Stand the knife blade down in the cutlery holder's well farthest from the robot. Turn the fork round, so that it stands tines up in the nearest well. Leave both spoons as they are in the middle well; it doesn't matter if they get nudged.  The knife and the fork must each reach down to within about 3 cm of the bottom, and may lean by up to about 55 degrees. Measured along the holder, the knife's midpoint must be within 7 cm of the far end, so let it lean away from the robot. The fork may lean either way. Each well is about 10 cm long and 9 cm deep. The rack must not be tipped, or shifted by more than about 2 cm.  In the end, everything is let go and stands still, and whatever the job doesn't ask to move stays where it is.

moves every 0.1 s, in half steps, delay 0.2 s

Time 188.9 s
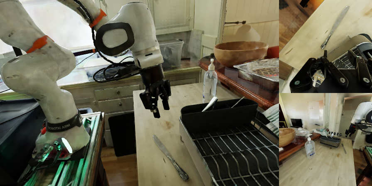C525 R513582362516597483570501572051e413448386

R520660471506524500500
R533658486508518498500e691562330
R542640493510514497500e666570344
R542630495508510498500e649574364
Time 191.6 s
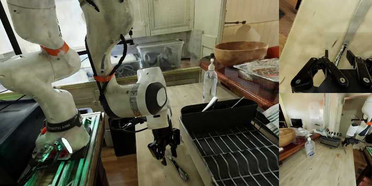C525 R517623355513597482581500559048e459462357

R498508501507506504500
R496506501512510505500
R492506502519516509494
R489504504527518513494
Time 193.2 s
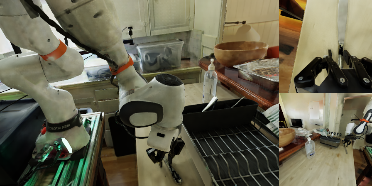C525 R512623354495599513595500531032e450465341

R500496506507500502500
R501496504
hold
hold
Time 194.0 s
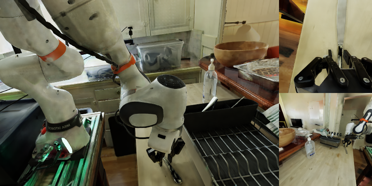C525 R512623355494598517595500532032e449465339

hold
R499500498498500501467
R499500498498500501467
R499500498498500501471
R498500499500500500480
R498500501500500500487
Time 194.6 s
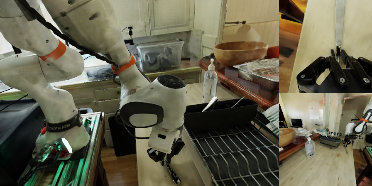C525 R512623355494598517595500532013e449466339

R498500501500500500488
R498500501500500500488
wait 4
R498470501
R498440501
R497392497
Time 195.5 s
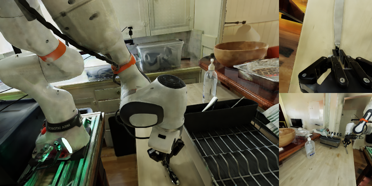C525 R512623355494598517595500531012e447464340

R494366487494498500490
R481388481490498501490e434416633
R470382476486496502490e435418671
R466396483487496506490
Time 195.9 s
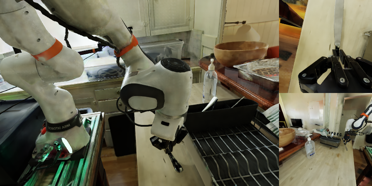C525 R516606358497597523595496530012e439458346

R471398480487498504490e408464560
R481370479489496504490e371484504
R494340481492498500490e347502465
R534320496489490491490e358510452
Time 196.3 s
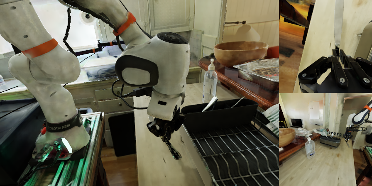C525 R513595358493598519594500533012e429452356

R576308508487486479490e382516449
R611342529487476471490
R629384546482468470490
R640426555479462471490
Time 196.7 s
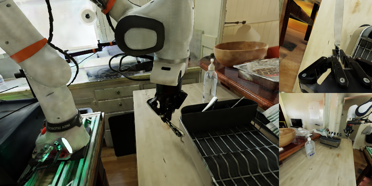C525 R520572361497599514591497542012e418451354

R653448562474456470490
R665460560469454468490
R674464555469454468490
R677464552469454468490e609488621
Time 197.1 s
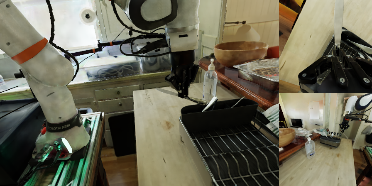C525 R537561373509599508579488560012e422451357

R681462551471454467490e607494649
R685456552470454465490
R687452551468454464490
R689452551463454461490
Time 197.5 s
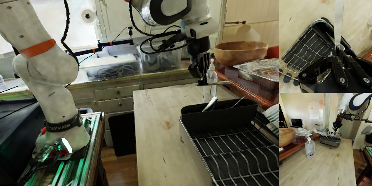C525 R559558386522597505559483579012e435450372

R689454551461454462490e591554694
R688458553463454461490e592566662
R687460549464456463490
R693464522466456458490
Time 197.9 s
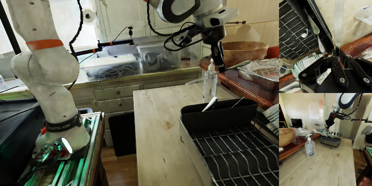C525 R582551398538592502535484592012e446453395

R699466500467458454490
R676476446473466452490
R652484403479476452490
R611486393485486459490
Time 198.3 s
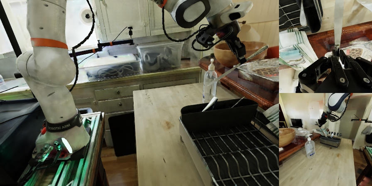C525 R605549402555583500511493599012e458462405

R581480398491494465490e555532468
R555470435494498475490e531520484
R541462471494498481490
R534462494495498485490
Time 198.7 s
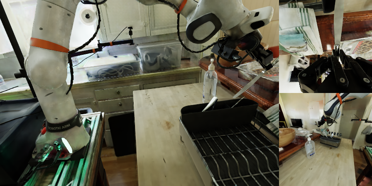C525 R616553387566575500504495600012e467467402

R530464497496500487490
R529466491496502489490
R527466485495502489490
R523472487495502491490
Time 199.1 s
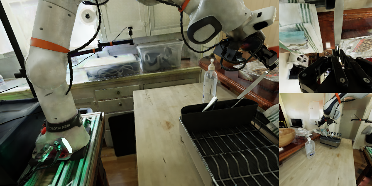C525 R618550388568573501503496600012e469468402

R515484489496502495490
R509492495
R503498497
hold
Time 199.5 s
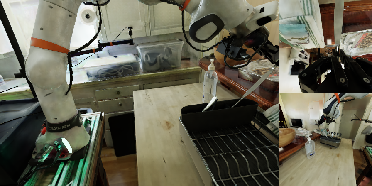C525 R620548386571571499504497600012e469468402

hold
hold
hold
hold
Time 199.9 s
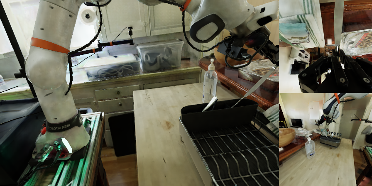C525 R621548386571571499504498600012e469469402

R497500503
R497500505
R497502505
R497502503
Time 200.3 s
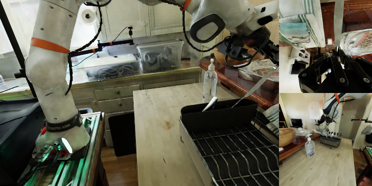C525 R621547386571571499504498600012e469469402

R496504501
R498504499
R498502499
R498502499
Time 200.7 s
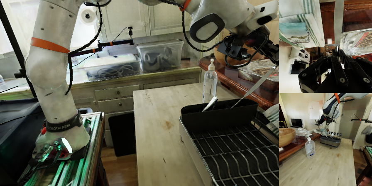C525 R621547386571571499504498600012e469469402

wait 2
R496502501
R488526502
R481548500501498504490
R475570501502498506490
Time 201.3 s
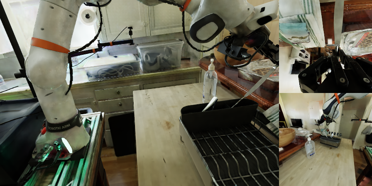C525 R620548386571571498504498600012e470469402

R474578498e512516513
R474578496501500502490e514522519
R476578497499498502490
R476574497
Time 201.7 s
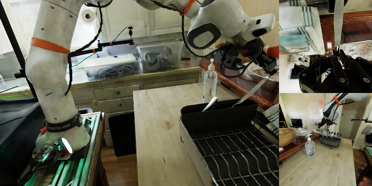C525 R616560386567574500504496600012e471470403

R476574497496500501490
R480562498e513524523
R484548495498500501490e511524528
R491534497
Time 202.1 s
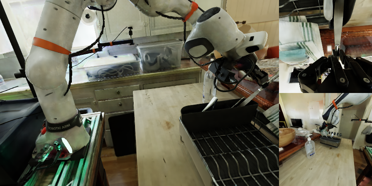C525 R612572386565576500505496600012e473473405

R494526502
R497522503
R500518500500498500490e503520530
R502512501e502518529
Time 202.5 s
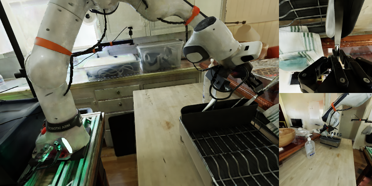C525 R609577385564577499505497600012e474476408

R506506505
R509502508499496496524
R510502505499496496524
R509500501499498498523
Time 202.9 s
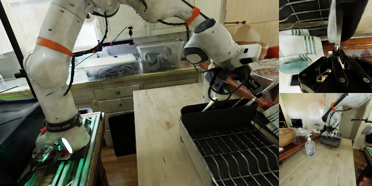C525 R608578385563577499505497600012e474477410

R506502500499498498515
R504504501500498500506
R501504502
hold
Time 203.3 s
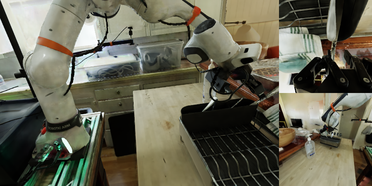C525 R610578386564577499504498600036e474477411

hold
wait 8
R484472501
R469444501
R426416506500494506500
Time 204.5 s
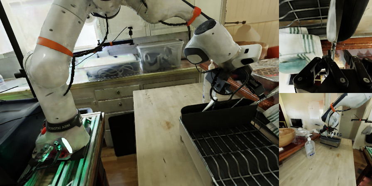C525 R610578385564577499504498600036e473476411

R385402512500488513500
R336426519501478523500
R302460523503472530500
R291512520507476529500e366392411
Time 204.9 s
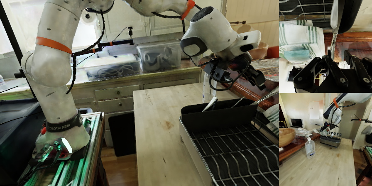C525 R603564385563578498499504600036e464468410

R295548519508480525500e386414403
R328564519507486517500
R365562516505490511500
R412540512503494503500
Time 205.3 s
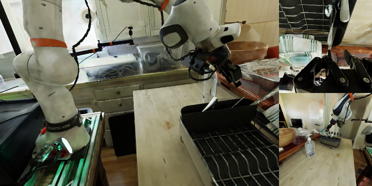C525 R576567385552585505489501599036e449456402

R449518510
R472504511
R483500512
R486500510
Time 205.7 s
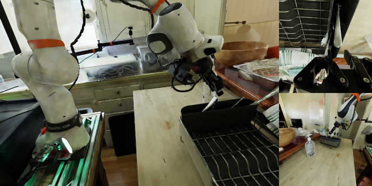C525 R569571385551586507487500599036e445453397

R486502509
R487502506
R492500502
hold
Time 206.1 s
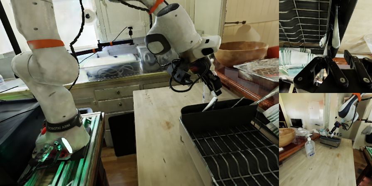C525 R568571387552585507487500599036e445453396

hold
hold
hold
hold
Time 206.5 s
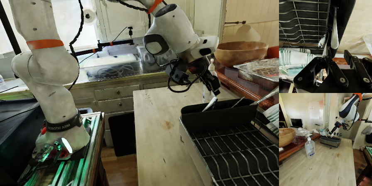C525 R567571387552585507486500599036e444452395

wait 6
R496522499
R491544499500496500500
R497552497
R511552495
R522540497
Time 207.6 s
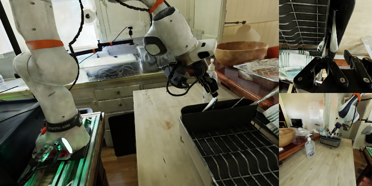C525 R564575387552585509485498599036e446453395

R528532504
R527522506
R525512505
R520506504
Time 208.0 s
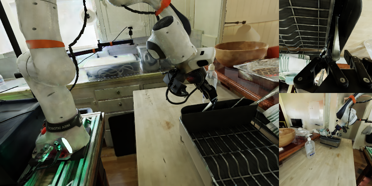C525 R565580386552585508485500599036e449455399

R518502503
R516502504
R516502504
R513502502
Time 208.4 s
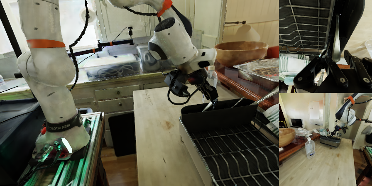C525 R566580386552585508485500599036e451456400

R509502501
R504502499
hold
hold
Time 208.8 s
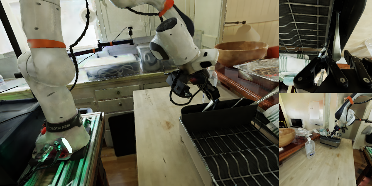C525 R568581387552585508485500599036e451457401

hold
hold
R498498501499500498464
R498498501499500498464
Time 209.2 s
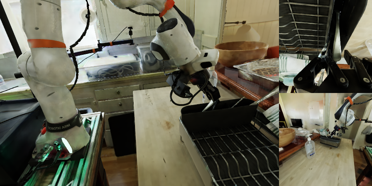C525 R568581387552585508485500599036e452457401

R498498501500500500467
R500498500500500500476
R498498501500500500477
R498498501500500500477
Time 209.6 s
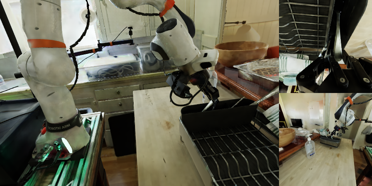C525 R568581387552585508485500599023e451457401

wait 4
R507470502
R516444504
R523426507500502508490
R514432510502504512490
R511428515502506527490
R508436519501508544490
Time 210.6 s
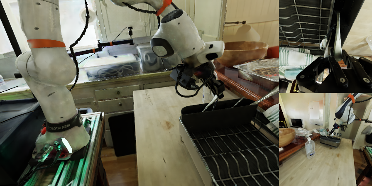C525 R573572386551586506484502599023e449455400

R514436519499510557490e510524566
R508444533492512563490e536544589
R503454543485512565490
R476486579480512563490
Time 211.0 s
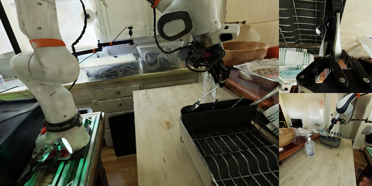C525 R573562390528595511485493599023e447455402

R456514601476512560490
R440546612477510553490
R435564614479508548490
R442596591483508539490
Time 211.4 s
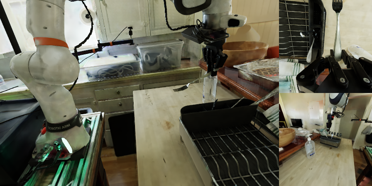C525 R566560407498600507489493599023e452461412

R451618572485508534490e542578581
R469644541490508522490e544582574
R483660520494506514490
R493666504496506507490
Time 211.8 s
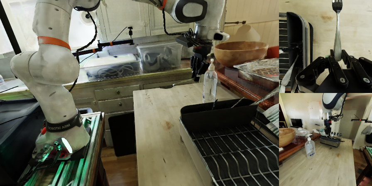C525 R557575421481598501491498600023e456469422

R499668496
R502650493
R503630495
R506608498e530564529
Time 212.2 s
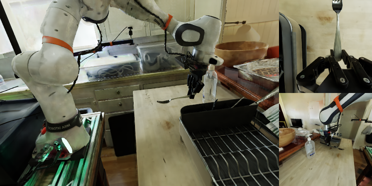C525 R554599421477597499493499600023e462480430

R507592502e525560526
R509576503
R512566505
R514554504
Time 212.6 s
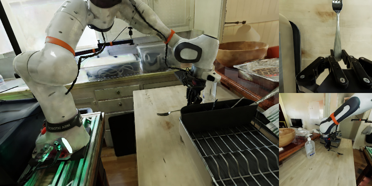C525 R553613421477597499494500600023e465488433

R516546504
R516538504
R514532506
R514524506
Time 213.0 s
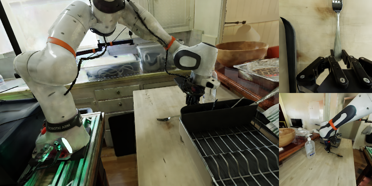C525 R553620421477597498493500600023e467492435

R512518507
R512512507501500498514
R512510505501500498513
R512510505501500498513
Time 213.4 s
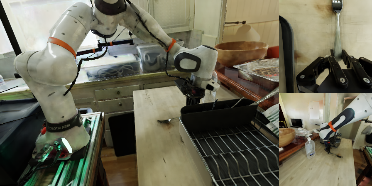C525 R554622421477597498493500600023e468493435

R512510505501500498506
R509510503
R507508502
R504506501
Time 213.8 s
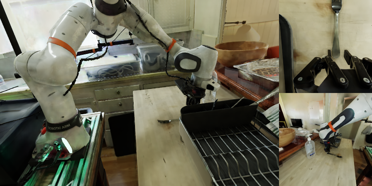C525 R555622421478597499493500600036e468494435

hold
hold
hold
hold
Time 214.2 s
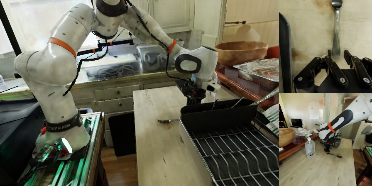C525 R555623421478598499493500600036e468494435

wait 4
R487478498
R474456498501500498500
R438448494502500487500
R399444491501498477500
R357458492505498467500
R326474491505498461500
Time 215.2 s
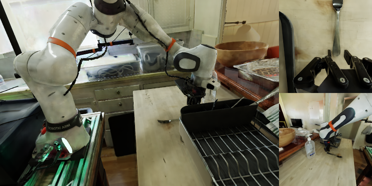C525 R554619420484599498493501600036e463489436

R316486486505498463500e359380476
R318490479504498465500e381392459
R348490476504498474500
R376488479504496480500
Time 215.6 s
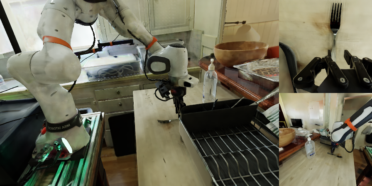C525 R535618421507600500492501600036e447477437

R417488488505496490500
R448488493505498496500
R468488497
R477490501
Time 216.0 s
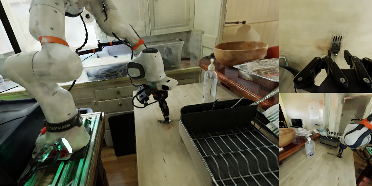C525 R523618418516599500492501600036e439470434

R479494500
R480496498
R483496499
R485498500
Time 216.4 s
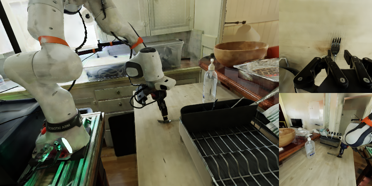C525 R521617418516599501491500600036e439468431

R492498502
R497500503
hold
hold
